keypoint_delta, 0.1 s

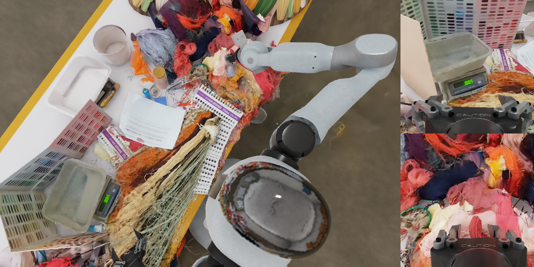R 143 1095 621, -14 85 51, 87 -13 47, 51. L -288 1062 -154, -55 58 60, 73 -2 68, 101. Camera 1265, 0 97 23, 100 0 0

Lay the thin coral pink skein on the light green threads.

R500500500504500502496501498
